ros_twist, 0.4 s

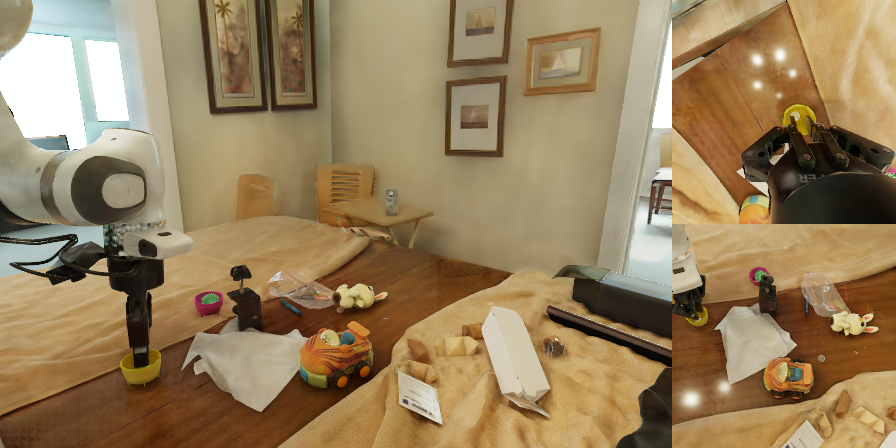R 356 202 41, -10 -6 -99, 32 94 -9, 24. Camera 203 -447 417, 63 73 -27, 75 -66 -1

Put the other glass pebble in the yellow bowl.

twist: {linear: {x: 0.059, y: -0.025, z: 0.088}, angular: {x: 0.01, y: -0.02, z: 0.14}}
gripper: {position: 0.023}
